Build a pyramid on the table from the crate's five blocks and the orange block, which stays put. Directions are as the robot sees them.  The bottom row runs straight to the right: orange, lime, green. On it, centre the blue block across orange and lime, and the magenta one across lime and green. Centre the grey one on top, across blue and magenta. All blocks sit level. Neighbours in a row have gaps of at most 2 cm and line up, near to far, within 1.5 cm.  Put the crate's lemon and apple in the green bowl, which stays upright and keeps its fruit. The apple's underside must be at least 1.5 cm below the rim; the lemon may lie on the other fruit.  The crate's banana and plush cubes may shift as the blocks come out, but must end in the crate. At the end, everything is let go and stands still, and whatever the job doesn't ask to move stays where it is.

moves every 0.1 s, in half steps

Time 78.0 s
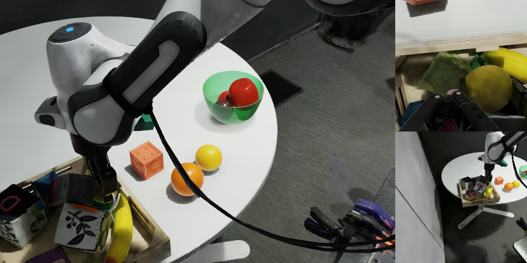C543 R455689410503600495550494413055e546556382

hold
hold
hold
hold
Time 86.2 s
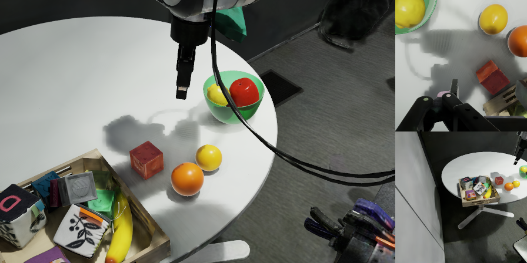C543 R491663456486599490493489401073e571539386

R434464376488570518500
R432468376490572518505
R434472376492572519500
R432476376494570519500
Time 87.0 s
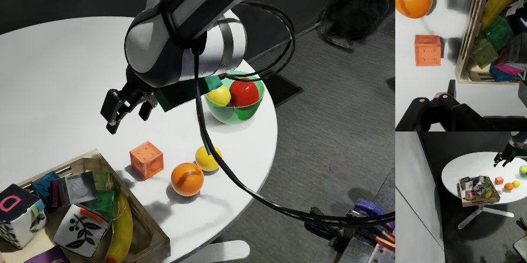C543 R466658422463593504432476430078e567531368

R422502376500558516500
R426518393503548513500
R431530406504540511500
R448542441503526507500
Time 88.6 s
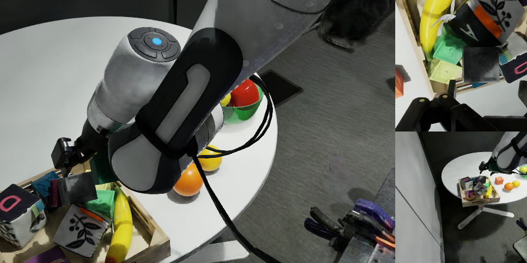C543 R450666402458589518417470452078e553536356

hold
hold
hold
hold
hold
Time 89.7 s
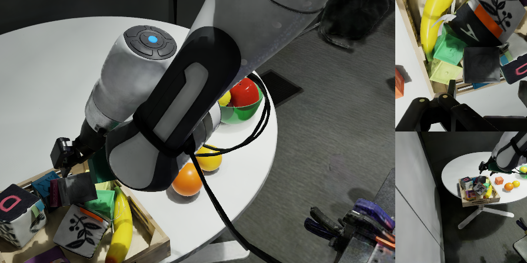C543 R449666403459590517417472452078e551537356

R453576518505498495500
R452586514505498495500
R456586515
R464570512
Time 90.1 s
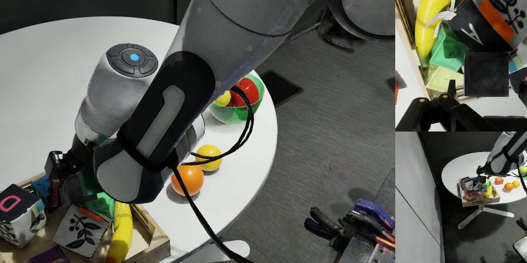C543 R445676404462591518416475452078e545543357

R471554510
R482534506
R489518502
R492510500503500505500
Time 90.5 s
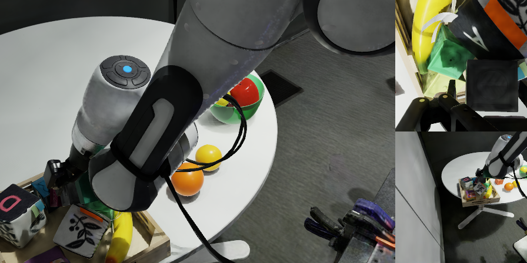C543 R444681405464591518416476451078e541547358

R492506500505500505500
R492506500505500505500
R492506500505500505500
R492502500505500505460
R492496500505500505460
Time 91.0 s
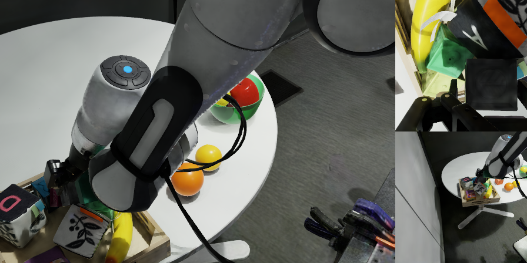C543 R444680405463591518416476451070e541547358

R496498501503500505460
R496500499503500505460
R498502500502500502460
R498502500502500502460
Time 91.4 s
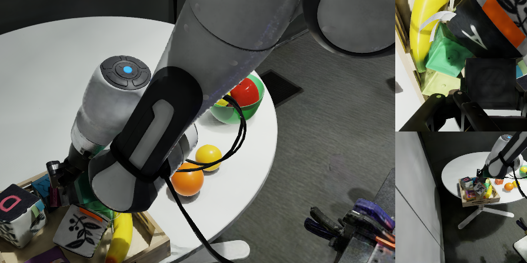C543 R443680405463591518416475451053e541547358

R498502500502500502460
R502486498502500502460
R507472495
R510438500500504502490
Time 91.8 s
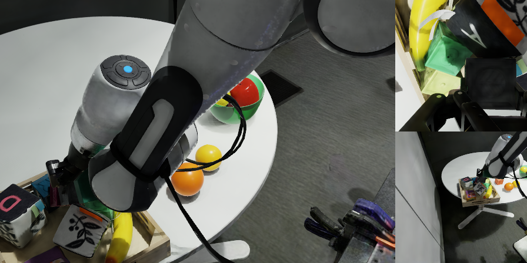C543 R443679405462591519416475451053e542546358

R511406505498508500490
R520394529490520491490
R530398550479532483490
R534428577470546477490
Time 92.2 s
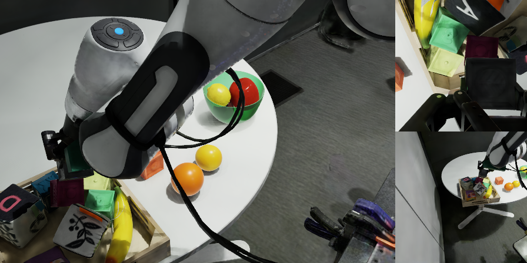C543 R444666412467592519411476462053e546541356

R533458600463554475490
R527498607456560478490
R521526607453564479490
R513550605451564483490
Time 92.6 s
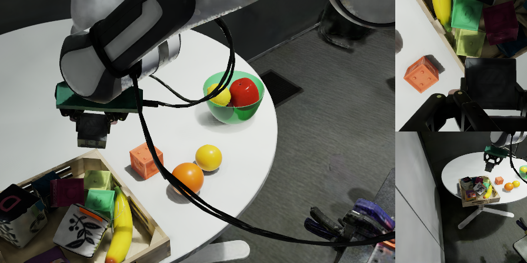C543 R452662428482598507402483495052e547543362

R505566604448564486490
R500576600445564491490
R494580597444562495490
R490586596444558502490
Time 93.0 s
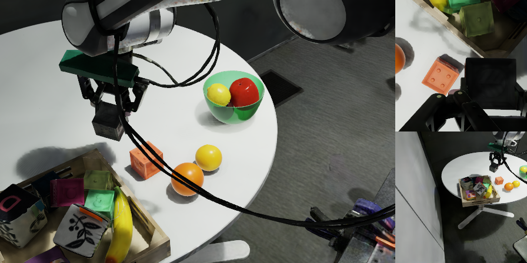C543 R457672444488598488405492532052e543556375

R487592595447556506490
R483594584453548510490
R479594573459540511490
R473580545471526512490
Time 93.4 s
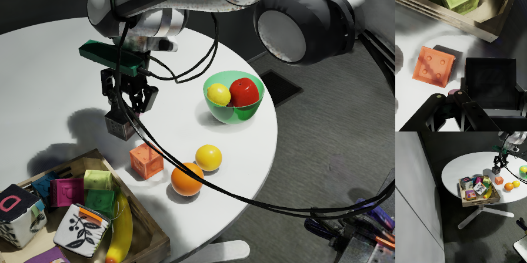C543 R460685458481594472416499555052e542573390

R466564523479516510490
R464536504486508507490
R465512492490504506490
R470496489490502506490
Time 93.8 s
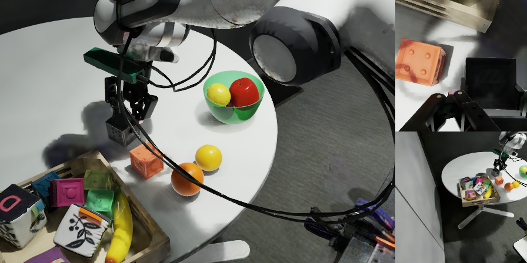C543 R458693461478593470419500559052e543584395

R476490488490502506490
R482492488490500506490
R486496489490500506490
R490500491493500505490
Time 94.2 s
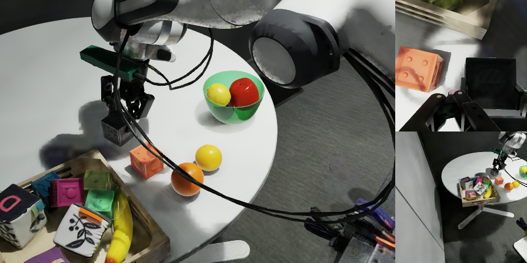C543 R456691460477592468419500559052e543585395

R495502497
hold
hold
hold
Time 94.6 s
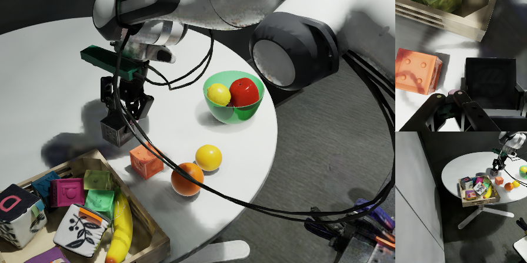C543 R456692460476591466420500559052e543587396

hold
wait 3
R495516505
R485532513
R487544513
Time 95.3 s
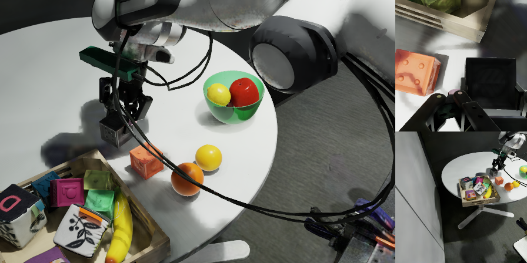C543 R455693460476591466419500559052e543589396

R489554514
R498550508
R503538503
R506522499
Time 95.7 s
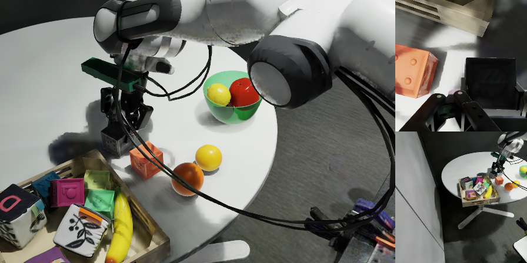C543 R455700460476591465419501558052e543595397

R507508497
R504504499
R504504499
R504504499
R504504499
R504504499504502501516
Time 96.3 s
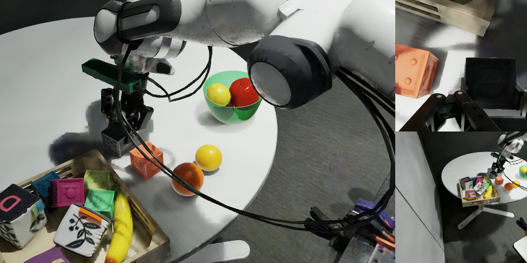C543 R455700460476591465419501558052e543595397

R504506499504502501516
R504506499504502499516
R507504495502500498510
R505500495
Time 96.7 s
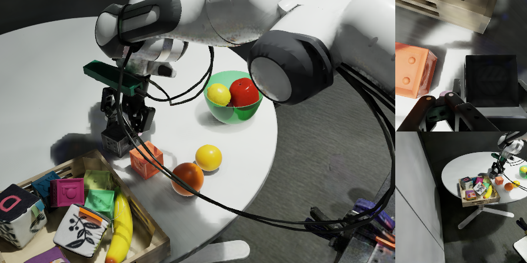C543 R456701460475591467420500559068e543593397

R503496495
R500496498
hold
hold
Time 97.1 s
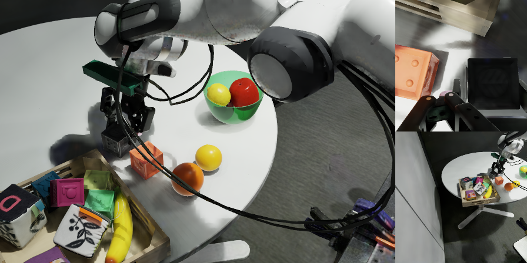C543 R456701459475591467419500559068e542592396

R502502502
R502504502
R502502502
R502502502
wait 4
R503486497
R507468495
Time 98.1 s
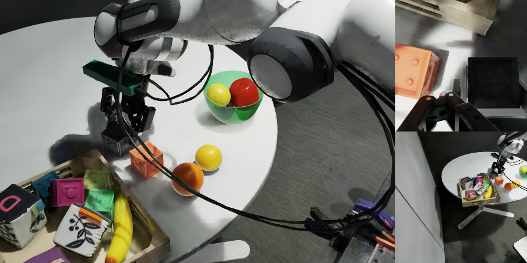C543 R456700459476591467419500559068e542591396

R505430487502496500500
R503396476506490501500
R497374448518472504500
R495366423528456504500
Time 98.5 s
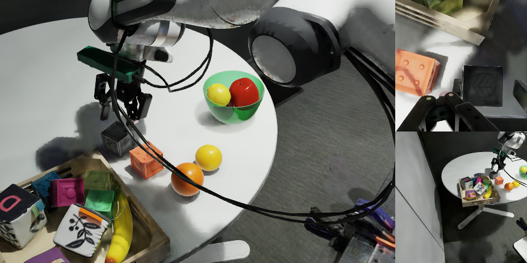C543 R454688458476592470415495553068e542581393

R492382400535440508510
R492400383540432513510
R495422376539426519512
R502436373538424523505
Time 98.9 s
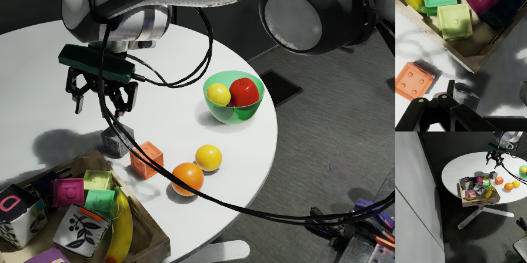C543 R447673443476595481404479520082e542561381

R503448369535424526500
R500454365532424530500
R497468368526430529500
R492480373520438527500
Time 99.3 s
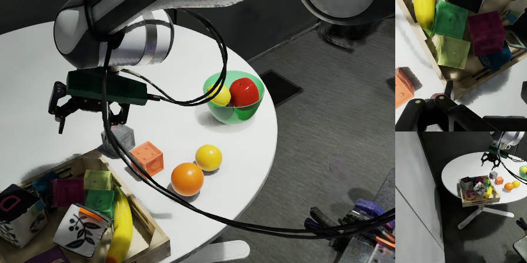C543 R444669425469594485408466480084e546549373

R493498404514458522500
R494512435509472516500
R499510469504486511500
R498502491502492509500
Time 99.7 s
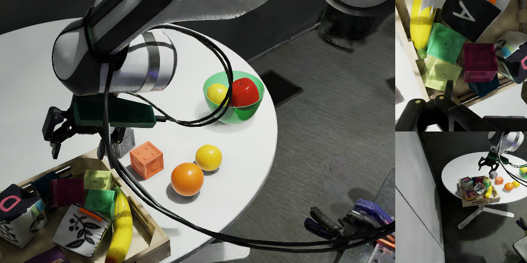C543 R443671414465592484414462465084e548546370

R496492501501496506500
R493488503501498506500
R492488500
R490488498
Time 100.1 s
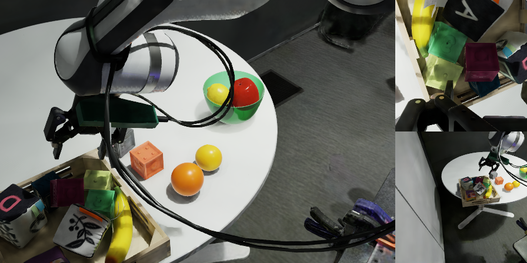C543 R443671414464592484415461464084e548546371

R492490498
R496492499
R500494500
hold
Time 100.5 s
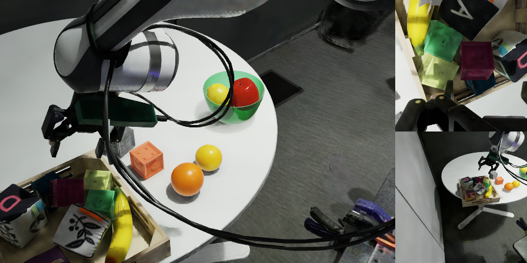C543 R443670414463591484416459464084e549546372

hold
hold
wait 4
R485514501
R473530500
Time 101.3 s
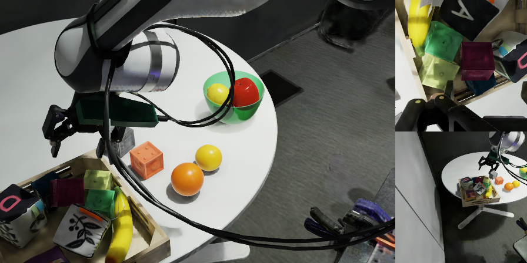C543 R443670414463591484416459464084e548546372

R462556495502500500500
R452582493503502503500
R450590493
R452588495
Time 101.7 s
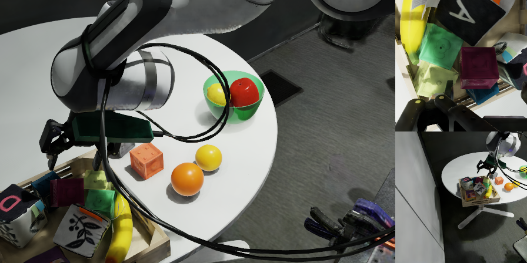C543 R440678411462591485416459464084e545550373

R457572498
R462554504
R472536504
R483522502
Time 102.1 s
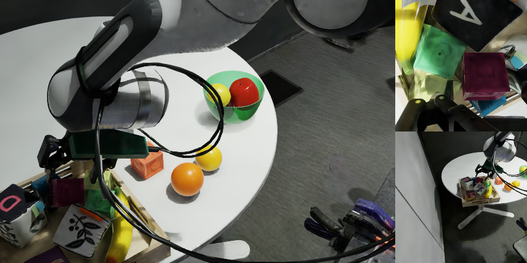C543 R438685411462591485416459464084e542555374

R485514503
R485512503
R485512503
R487512503
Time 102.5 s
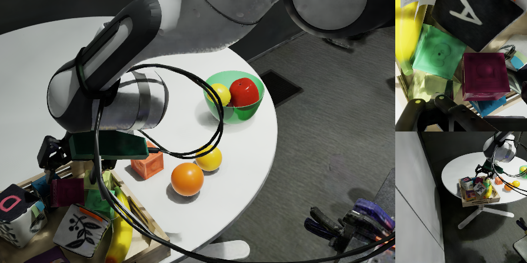C543 R438685411462591485416459464084e542555374

R487508503500498500460
R487504503500498500460
R487504503500500500460
R487504503500500500460
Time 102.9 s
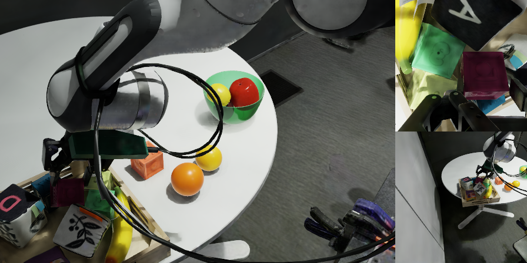C543 R438685411462591486416459464057e542555374

R489506502500500500460
R489506502500500500460
R489506502500500500460
R489506502500500500460
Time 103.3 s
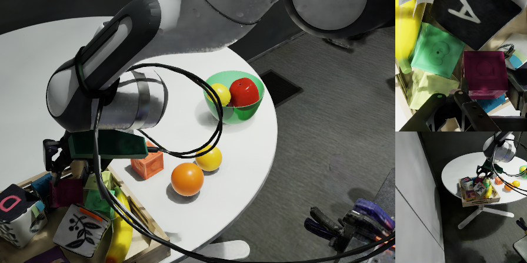C543 R437684411462591486416459464051e542555374

R489506502500500498460
R491506502
R496506501
R498504500
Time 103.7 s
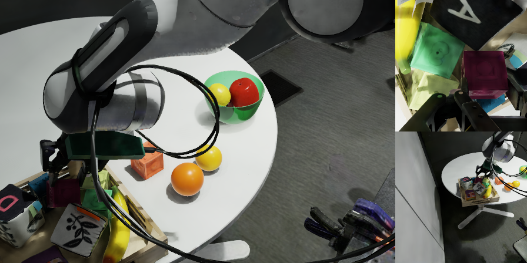C543 R436685411461591486417459463051e541556374

R502504500
R504504499
R504504499
R504504499
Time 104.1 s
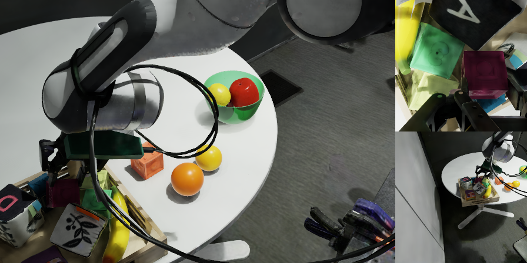C543 R436685411462591486416459464051e541556373

R504504499
R504504499
R504502499
R504502499
R509486498
R513470495
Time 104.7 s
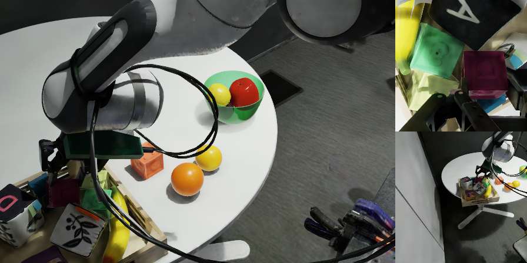C543 R436685411462591486416459464051e541556373

R517436496
R521402499
R549374511495484495490
R579360522490472490490
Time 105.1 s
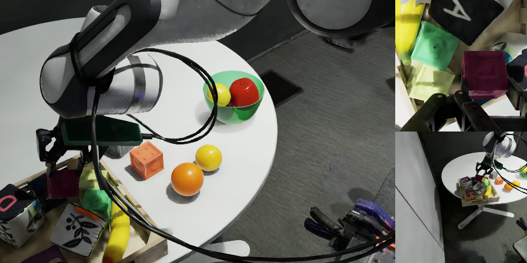C543 R437677412465592483416461462051e543552373

R613374536486458480490
R633392549484446478490
R639420554485438474490
R634442553485432474490
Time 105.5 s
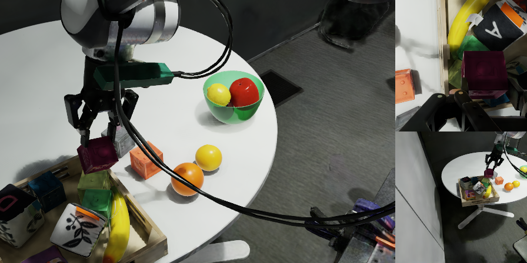C543 R457663420485594469423470444051e551546375

R624462549488428471490
R615474547488424471490
R604488548491422469490
R599498551493420470490
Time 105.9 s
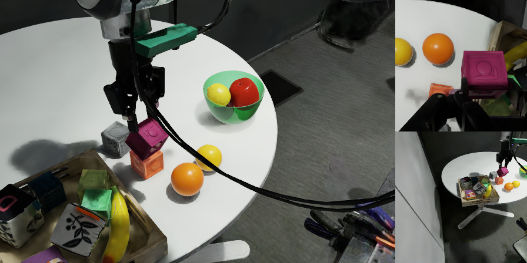C543 R478660427517592465443480421051e551549380

R597508553495418468490
R596512555497418469490
R594520554501418469490
R593524550503418470490
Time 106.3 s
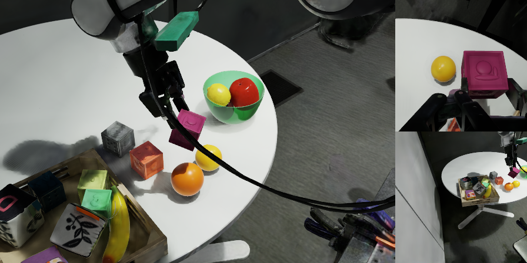C543 R495664436547586479475490404051e548554381

R594532546505418470490
R599540541507420471490
R598558539508422475490
R596572536509424479490
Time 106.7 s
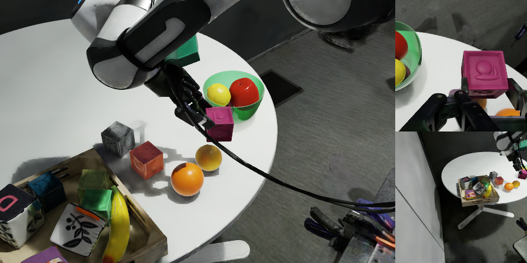C543 R511672445566575506511499401051e545555379

R588582526505434485490
R578584516503442488490
R554570504497460495490
R533558497496474501490
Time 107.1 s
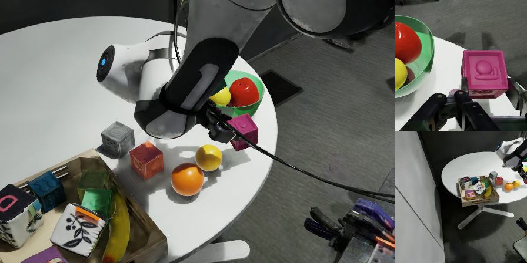C543 R523685450569567527535501406051e544556378

R512534492494484507490
R498514491494490509490
R491502488494494509490
R489498487494494509490
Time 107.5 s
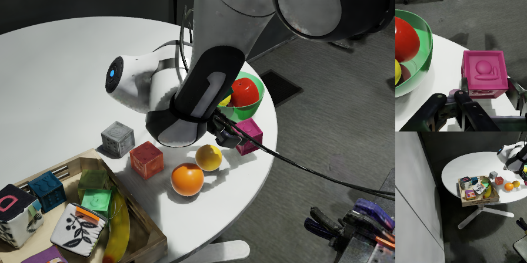C543 R525688451569567529538500407051e543557378

R489498485494494509490
R489498485494494509490
R493496486494496507490
R497492487495496505490
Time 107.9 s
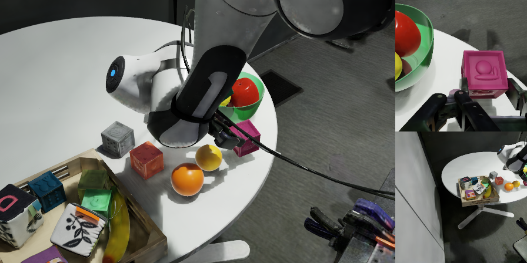C543 R524688450567569529540501408051e544556378

R498492489
R500494492
R499500494
R501504496
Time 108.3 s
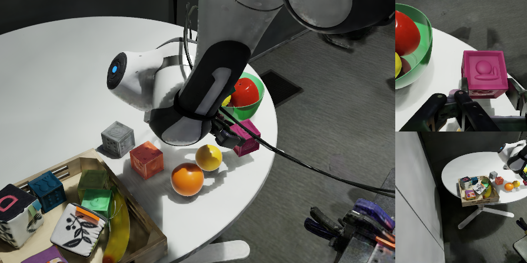C543 R524687449565570529541500409051e545554377

R500506500
R500506502
R500504502
R499504504
R499504504
R497504503
R498504502
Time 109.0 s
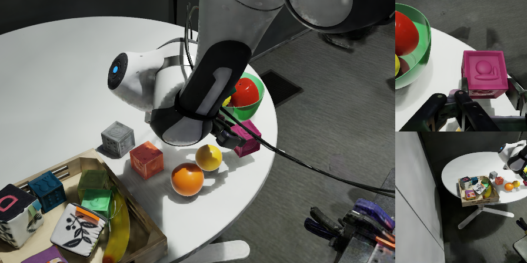C543 R524687449565570529541500409051e545554377

R498504502
R496504501
R496504501
R490518506500502498490
R488532509
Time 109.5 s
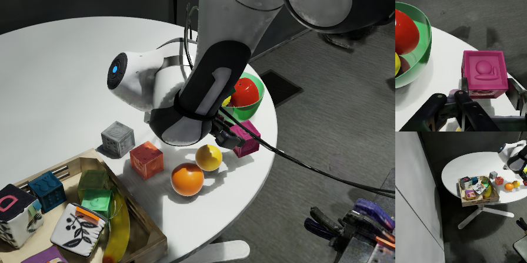C543 R523688449565570529541500409051e545554377

R490544508
R492550506
R495544503
R497534503
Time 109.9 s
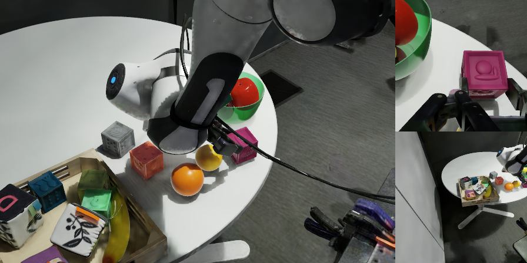C543 R523694450566570528541499409051e542559379

R500522498
R503512495
R503506495
R503506495
R503506495
R503506495
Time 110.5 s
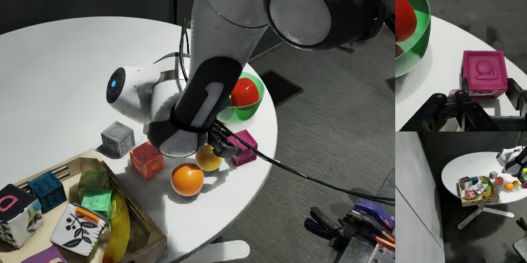C543 R523695450566569528541498409051e541560379

R503506495504502499516
R501506494502502498516
R501506494502500498516
R501506496500500498510
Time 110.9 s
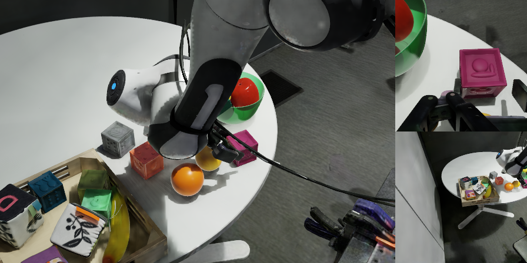C543 R523696449566569528540499408066e541561379

R500500500
R499492504
R497490505
R497490505
R497490505
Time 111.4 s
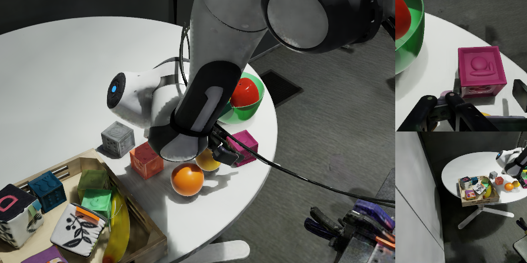C543 R523697449567569528539499408067e541561380

R499490504
R502492502
R504492501
R504494501
